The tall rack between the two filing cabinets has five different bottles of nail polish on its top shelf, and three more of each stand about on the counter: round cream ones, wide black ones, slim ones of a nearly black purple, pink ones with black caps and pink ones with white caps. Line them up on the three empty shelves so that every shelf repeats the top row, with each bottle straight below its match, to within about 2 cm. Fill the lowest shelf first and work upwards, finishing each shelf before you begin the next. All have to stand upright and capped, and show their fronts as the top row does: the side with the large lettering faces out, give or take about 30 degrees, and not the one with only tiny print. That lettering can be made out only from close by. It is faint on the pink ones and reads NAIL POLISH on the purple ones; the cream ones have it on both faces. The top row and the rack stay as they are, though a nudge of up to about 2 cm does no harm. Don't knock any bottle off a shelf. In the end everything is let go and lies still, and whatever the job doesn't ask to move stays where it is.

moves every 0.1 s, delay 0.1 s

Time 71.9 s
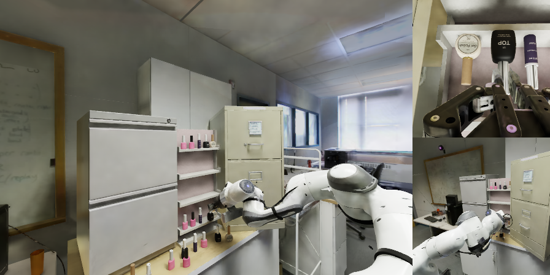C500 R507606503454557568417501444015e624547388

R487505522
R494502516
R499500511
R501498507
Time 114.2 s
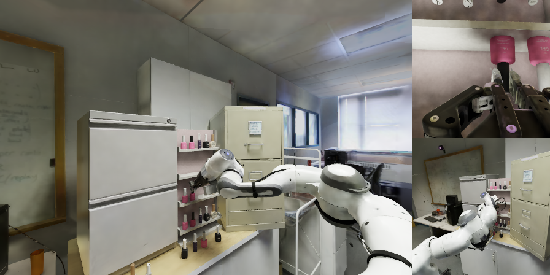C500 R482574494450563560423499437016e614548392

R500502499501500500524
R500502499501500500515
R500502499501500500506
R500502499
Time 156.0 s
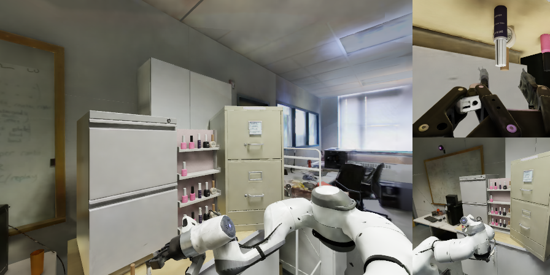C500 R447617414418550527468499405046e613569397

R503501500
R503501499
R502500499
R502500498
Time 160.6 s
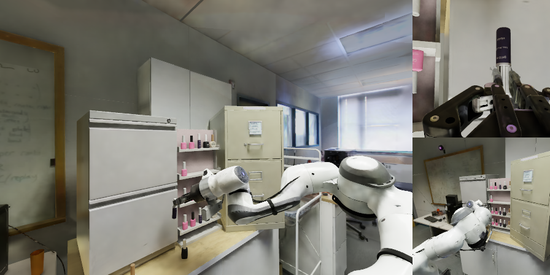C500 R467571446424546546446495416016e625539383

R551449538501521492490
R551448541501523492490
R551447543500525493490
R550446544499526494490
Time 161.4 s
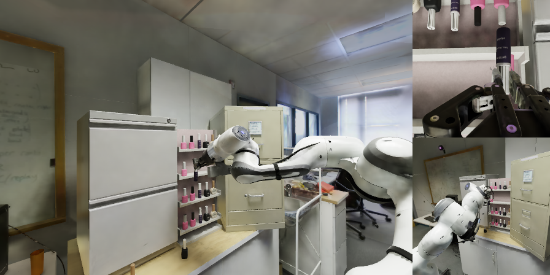C500 R491536470451547573416497446016e627524370

R528470540498522495490
R519480537498517495490
R514492527498512495490
R513501519497508496490
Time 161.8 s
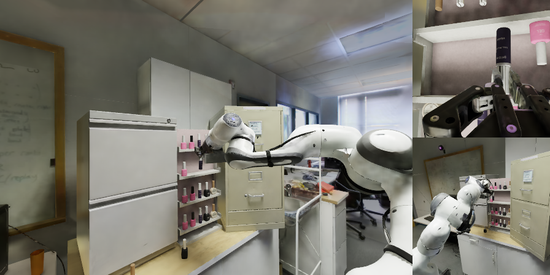C500 R496525480465547581408497461016e620518368

R514506511497506496490
R516509508496505496490e495493493
R516510506496505496490
R515510505496504495490
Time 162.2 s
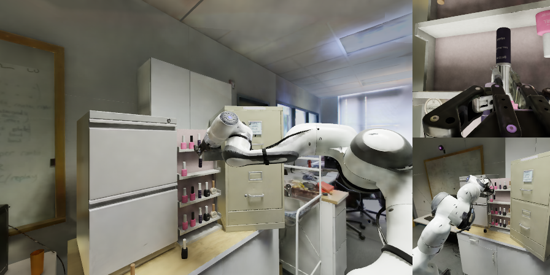C500 R496523483467547582407497464016e617518368

R513508503498503495490
R510505502499502496490
R507503501500501497490
R505502500
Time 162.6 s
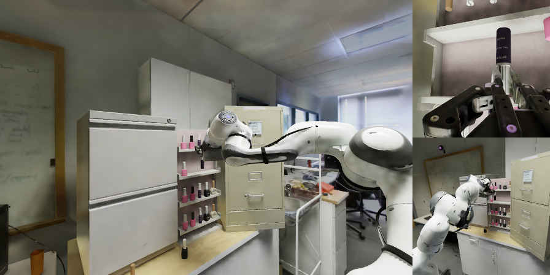C500 R498525484471550582405498468016e616516367

R502502500
R500502499
R499502498
R499502498
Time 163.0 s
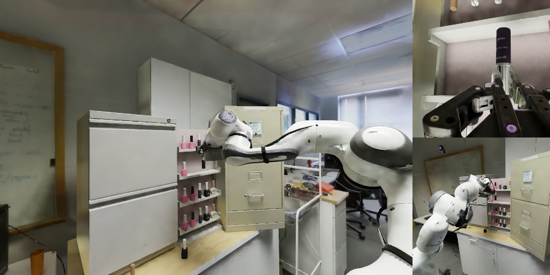C500 R499525484472550582405500468016e615516366

R499502498
R499502498
R499502498
hold
hold
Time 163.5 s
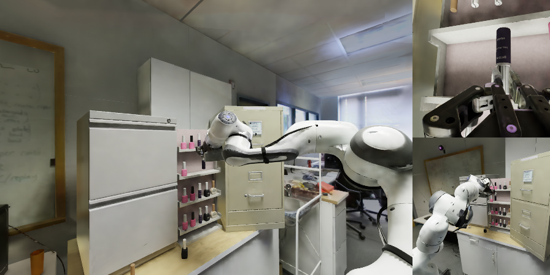C500 R499526484472550582405500468016e616516366

hold
R499498499
R499498500
R499499500
hold
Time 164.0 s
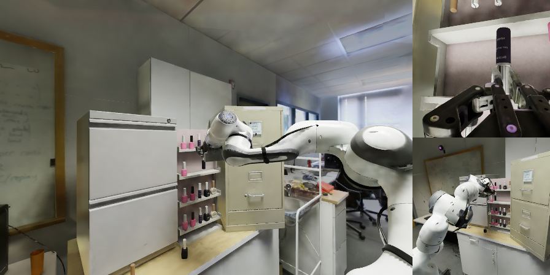C500 R499525484472550582405500468016e616516366

R495503511
R491505521
R486511534
R480515545
R478514545
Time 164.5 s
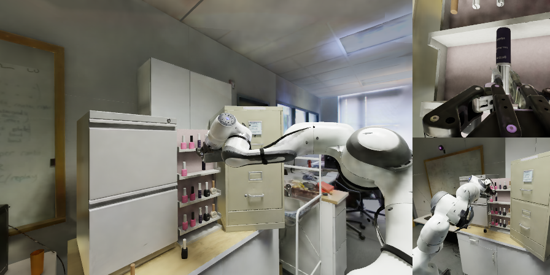C500 R499528488473551582405499469016e614517368

R479512542
R481508534
R484505528502498499490
R488501521502498499490
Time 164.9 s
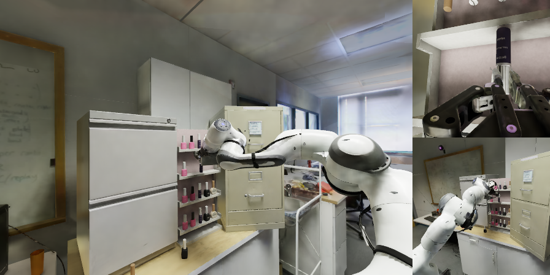C500 R495533497472552581405498468016e608521375

R490499515502498499490
R492499511503499499490
R493499509503499499490
R493500508503499499490
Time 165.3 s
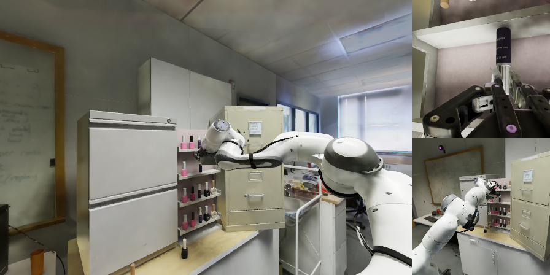C500 R495533500471552581405498468016e607524377

R493500508
R493501507
R495501505
R497500503
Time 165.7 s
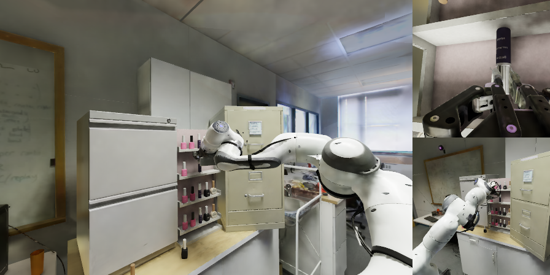C500 R493533501471550582406499467016e605524378

hold
hold
hold
hold
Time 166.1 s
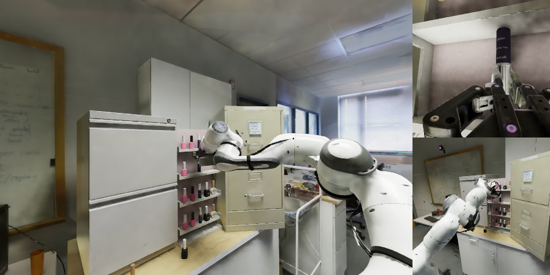C500 R492533502471550582406499467016e605525378

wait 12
R501504498
R501507497
R502507498
R502506499
R503504500
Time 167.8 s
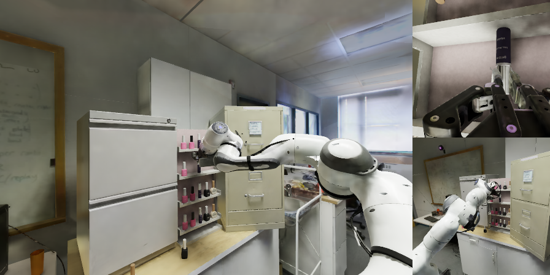C500 R492534502471550581406500466016e605525378

R502503500
R502503500500501500530
R502503500500501500531
R502503500500501500529
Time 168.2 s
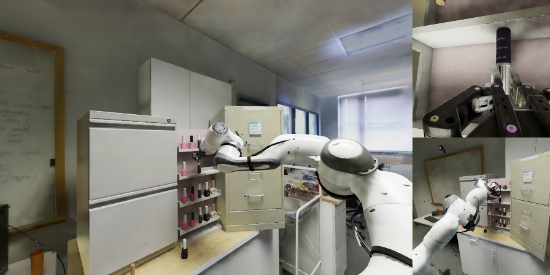C500 R492535501471550581406500466021e605525378

R502503500500501500520
R502502500500501500511
R502502500
R505501496
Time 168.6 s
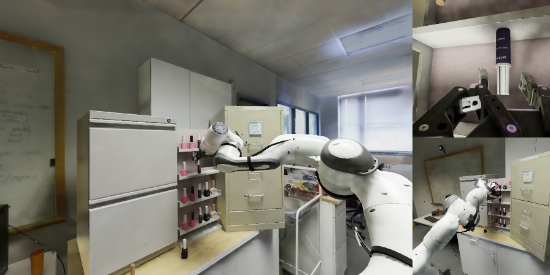C500 R492535501471551581406500466046e605525378

R507499491
R508496486
R509493481
R507495470501501501500
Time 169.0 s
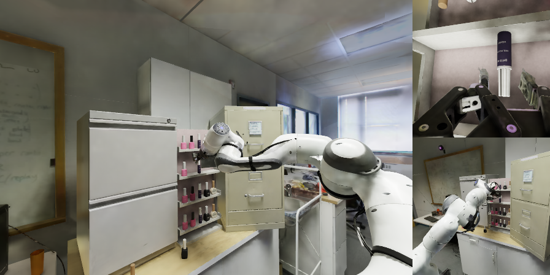C500 R494535500471551581406501466046e607524377

R504499460502500502500
R494511445504499502500
R487522436506498502500
R477534431507497502500
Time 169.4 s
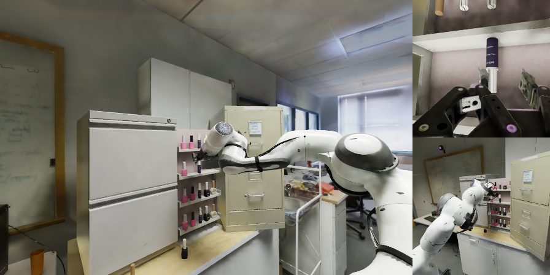C500 R492535489468548581407499463046e612520372

R472541431506497502500
R467544434506498502500
R464542438506499503500
R460540441506499503500
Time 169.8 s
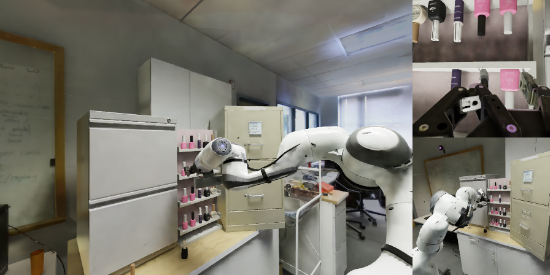C500 R483549469463543582409500459046e614515366

R457537444505499503500
R453536446505500503500
R452535449505501503500
R450534450506502503500
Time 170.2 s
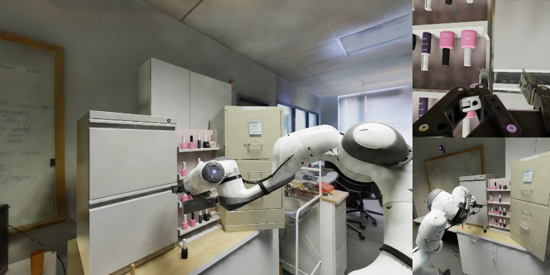C500 R471564451459541582411500455046e607513364

R450534450506502503500
R449533450506502504500
R448533449505501504500
R448533449505501504500
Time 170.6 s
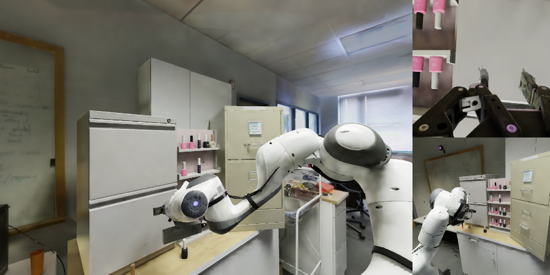C500 R457579435458538583411501455046e595513365

R447534448504501504500
R446537447503500503500
R445540446502500503500
R443543447501500503500
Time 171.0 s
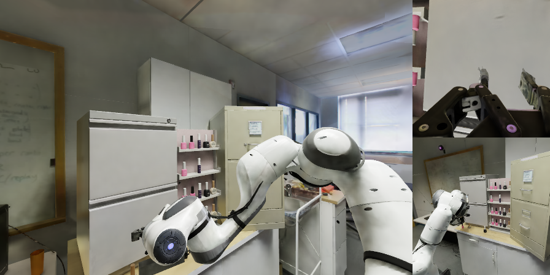C500 R444591419458534584411502454046e580516367

R442546448500500503500
R442549451
R444551454
R451548463
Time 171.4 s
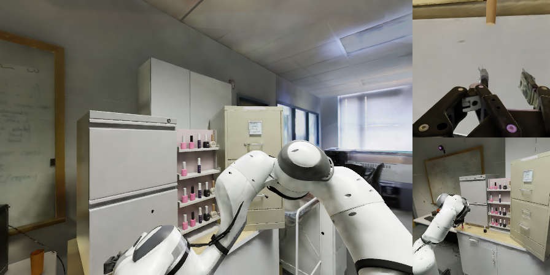C500 R430603403456531584412502453046e564525370

R457546470
R467538482
R475531490
R482520495
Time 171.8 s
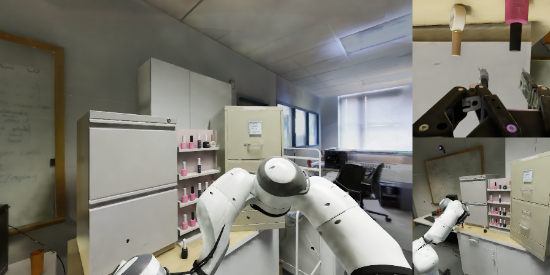C500 R420616395455532584412501453046e551536370

R487511497
R490504496
R492501495
R492501493
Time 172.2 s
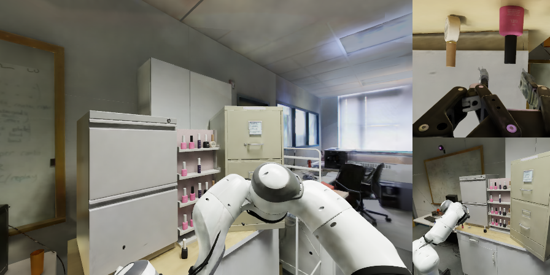C500 R418619395456533584412500453046e549540371

R493502493
R495503495
R498502499
R500501502
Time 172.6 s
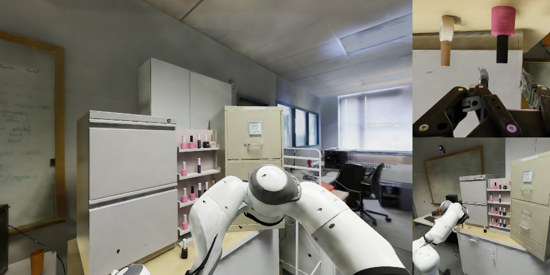C500 R416619393456532584411500454046e547541370

R501500503
R501499502
hold
hold
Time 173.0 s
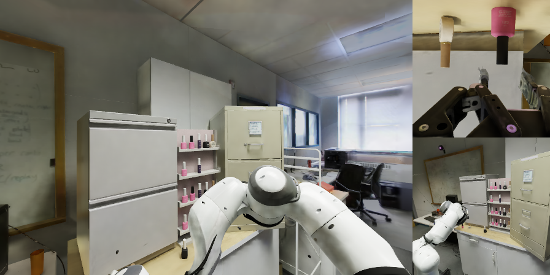C500 R416620394457532584411500455046e546542370

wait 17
R498508503
R496517506
R494527510
R493535512
